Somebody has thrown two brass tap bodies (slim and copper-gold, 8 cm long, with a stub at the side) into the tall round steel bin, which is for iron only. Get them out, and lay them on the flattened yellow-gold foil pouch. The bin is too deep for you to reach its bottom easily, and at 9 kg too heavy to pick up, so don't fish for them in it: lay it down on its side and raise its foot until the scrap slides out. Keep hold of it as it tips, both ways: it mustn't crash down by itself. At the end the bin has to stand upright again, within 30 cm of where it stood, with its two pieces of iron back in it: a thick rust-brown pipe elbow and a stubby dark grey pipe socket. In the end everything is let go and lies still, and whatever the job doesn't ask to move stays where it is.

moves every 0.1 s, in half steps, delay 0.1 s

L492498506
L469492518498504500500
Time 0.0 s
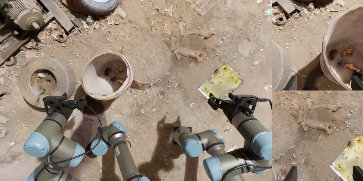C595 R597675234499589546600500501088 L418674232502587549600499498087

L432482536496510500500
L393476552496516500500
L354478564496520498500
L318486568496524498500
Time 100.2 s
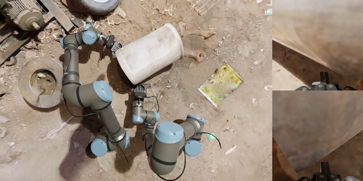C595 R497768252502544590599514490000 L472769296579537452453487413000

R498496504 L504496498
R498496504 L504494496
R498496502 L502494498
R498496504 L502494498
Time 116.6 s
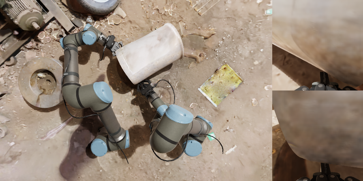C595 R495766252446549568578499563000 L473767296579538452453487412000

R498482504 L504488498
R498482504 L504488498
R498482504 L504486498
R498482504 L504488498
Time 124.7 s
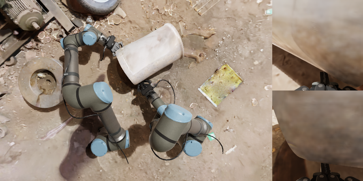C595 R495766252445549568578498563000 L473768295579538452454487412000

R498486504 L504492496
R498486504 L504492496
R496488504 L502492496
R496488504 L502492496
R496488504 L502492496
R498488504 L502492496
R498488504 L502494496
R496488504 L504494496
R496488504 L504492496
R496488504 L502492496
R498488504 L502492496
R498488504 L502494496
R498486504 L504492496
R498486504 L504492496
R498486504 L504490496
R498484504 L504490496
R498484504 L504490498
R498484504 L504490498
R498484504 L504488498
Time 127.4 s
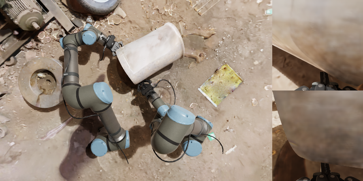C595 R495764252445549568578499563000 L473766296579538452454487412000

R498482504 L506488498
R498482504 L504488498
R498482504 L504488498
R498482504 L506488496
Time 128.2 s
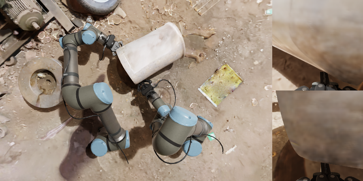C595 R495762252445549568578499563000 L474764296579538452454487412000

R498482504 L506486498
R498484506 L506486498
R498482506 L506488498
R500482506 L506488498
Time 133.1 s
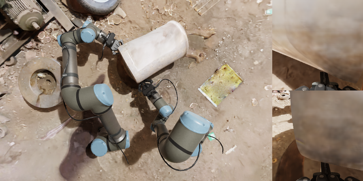C595 R497755253445549568578499563000 L475757296579538452453487412000

R500482506 L506486498
R500482504 L506486498
R500482504 L506486498
R500482504 L506488498
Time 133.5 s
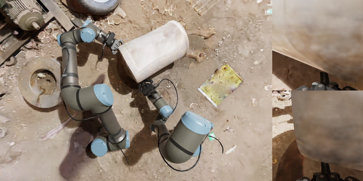C595 R497754253445548568578499563000 L475756297579538452454487412000

R500482506 L506488498
R500482506 L506486498
R500482504 L508486498
R500484504 L508486498
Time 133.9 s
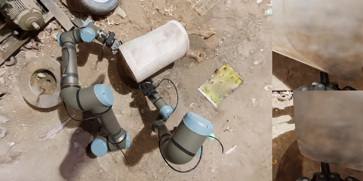C595 R497754253445548568577499563000 L475756297579538452454487412000

R500484504 L506488498
R498484506 L506488498
R500482506 L506488498
R500482506 L508486498
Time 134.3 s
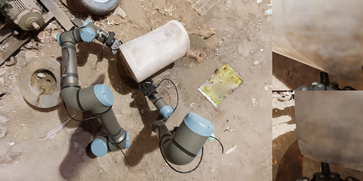C595 R498753253445549568577499563000 L476755297579538452454487412000

R500482506 L508486498
R500484504 L508486498
R500484504 L508488498
R500482504 L508488498
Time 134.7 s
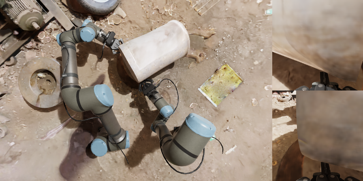C595 R498752253445548568578499563000 L476754297579538452454487412000

R500482506 L508488498
R500482506 L508486498
R500484504 L508486498
R500484504 L508486498
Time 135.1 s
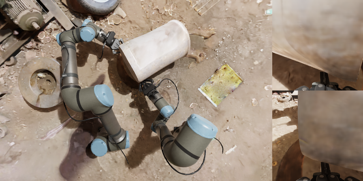C595 R498751253445548568577499563000 L476753297579538452454487412000

R500484504 L508488498
R500484506 L508488498
R500484506 L508488498
R500482506 L508486498
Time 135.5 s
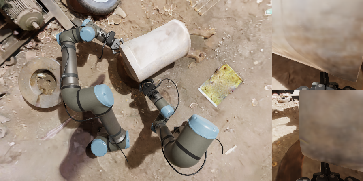C595 R498751254445548568578499563000 L476753297579538452453487412000

R500482506 L508486498
R500482506 L508486498
R500484504 L508488498
R500484504 L508486498
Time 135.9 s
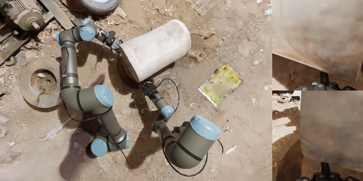C595 R499750254445548568578499563000 L476752297579538452454487412000

R500484504 L508486498
R500484506 L508486498
R500484504 L508488498
R500484504 L508488498
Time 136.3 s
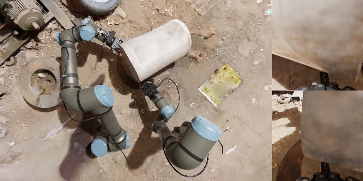C595 R499749254445548568578499563000 L477751298579538452453487412000

R500484506 L508486498
R500484506 L508486498
R500484506 L508486498
R500484506 L508486498
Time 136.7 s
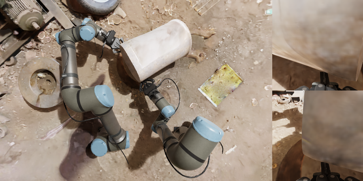C595 R499748254445548568577499563000 L477750298579538452454487412000

R500484506 L508486498
R500484504 L508488498
R500486504 L508490498
R500488504 L506490498
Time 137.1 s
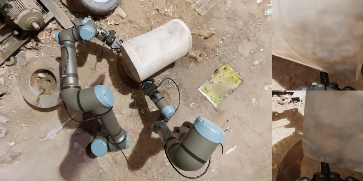C595 R499747254445548568578499563000 L477749298579538452454487412000

R498488504 L506492498
R498488504 L506492498
R498488504 L506492498
R498488504 L506492498
R498488504 L506492498
R498488504 L506492498
R498488504 L506492498
R498488504 L506492498
R498488504 L506492498
R498488504 L506492498
R498488504 L506492498
R500488504 L506490498
R500486504 L506490498
R500486504 L508488498
R500484504 L508488498
R500484504 L508488498
R500484504 L508488498
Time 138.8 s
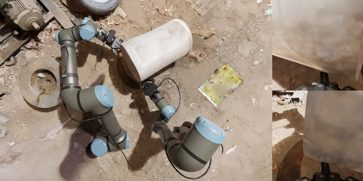C595 R500747254445548568578499563000 L477749298579538452453487412000

R500484506 L508488498
R500484506 L508486498
R500484506 L508486498
R500484506 L508486498
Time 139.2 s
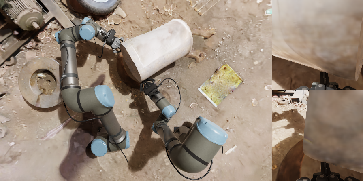C595 R500746254445548568578499563000 L478748298579538452453487412000

R500484506 L508486498
R500482506 L508486498
R500484506 L508486498
R500484506 L508486498
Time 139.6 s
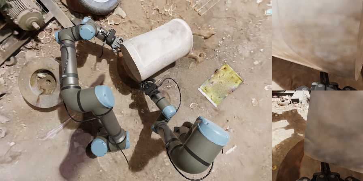C595 R500745255445548568578499563000 L478747298579538452454487412000

R500484506 L508486498
R500482506 L508486498
R500484506 L508486498
R500484506 L508486498
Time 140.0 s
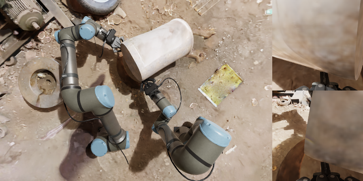C595 R501744255445548568578499563000 L478746298579538452454487412000

R500484506 L508486498
R502482506 L508486498
R500484504 L508486498
R500484504 L508486498
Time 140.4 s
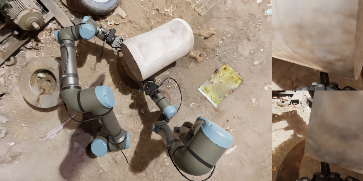C595 R501744255445548568577499563000 L479746299579538452454487412000

R500484506 L508488498
R502484506 L508486498
R500484504 L508486498
R500484506 L508486498
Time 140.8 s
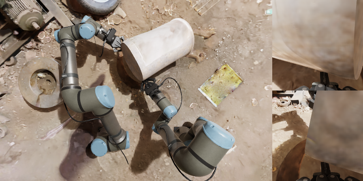C595 R501743255445548568577499563000 L479745299579538452453487412000

R500484506 L508488498
R500484506 L508486498
R502484506 L508486500
R502484506 L508486500
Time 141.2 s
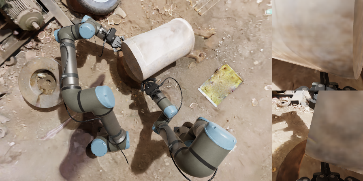C595 R502742255445548568578499563000 L479744299579538452453487412000

R502484504 L508486498
R500486504 L508490498
R500484504 L508488498
R500486506 L508488498
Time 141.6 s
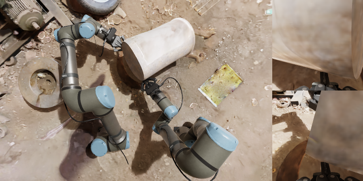C595 R502741255445548568578499563000 L479743299579538452453487412000

R502484506 L508488500
R500484506 L508488500
R502484506 L510486501
R500486504 L508488498
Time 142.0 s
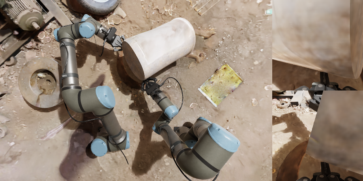C595 R502740256445548568578499563000 L480742299579538452453487412000

R502486504 L508488498
R502486504 L508488498
R502486506 L510488499
R502486506 L510488501
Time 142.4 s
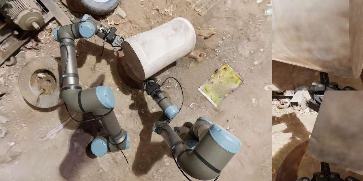C595 R503739256445548568578499563000 L480741299579538452453487412000

R502486506 L510488501
R502484506 L510486501
R500486504 L508490498
R500484504 L508488498
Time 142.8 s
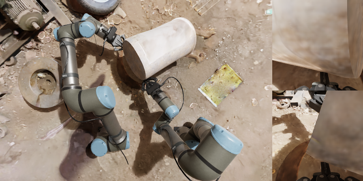C595 R503739256445548568578499563000 L481741300579538452453487412000

R500486504 L508490498
R500486504 L508490498
R500488504 L508490498
R500490504 L508490498
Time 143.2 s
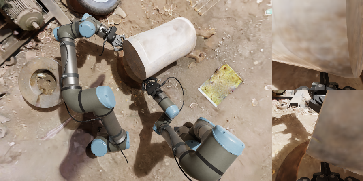C595 R503738256445548568578499563000 L481740300579538452453487412000

R498490504 L508490498
R498490504 L506492498
R498490504 L506492498
R498490504 L506492498
R498490504 L506492498
R498490504 L506492498
R498490504 L506492498
R498490504 L506492498
R498490504 L506492498
R498490504 L506492498
R498488504 L506492498
R500488504 L508490498
R500488506 L508490500
R500486506 L508488500
R500486506 L508488500
R500486506 L506490498
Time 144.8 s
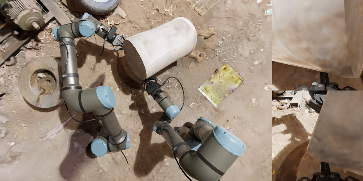C595 R504738256445548568578499563000 L481739300579538452453487412000

R500486506 L506490498
R500486506 L508490498
R502484506 L508490498
R502484506 L508488498
